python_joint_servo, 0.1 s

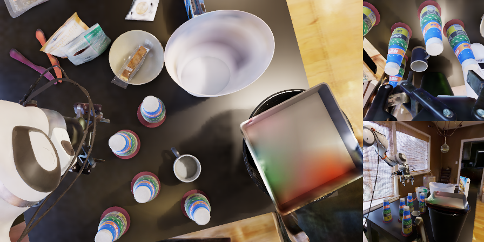R joints 27 13 -5 -105 -22 102 131, 542 123 299, -8 -44 -90, 98 -18 0, 84. Camera 519 -25 1153, 8 -3 -100, -2 -100 3
arm.servo_j([0.471, 0.221, -0.081, -1.826, -0.385, 1.776, 2.288])
arm.gripper.move(0.084)

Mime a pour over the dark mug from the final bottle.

arm.servo_j([0.393, -0.091, -0.128, -2.020, -0.228, 1.835, 2.097])
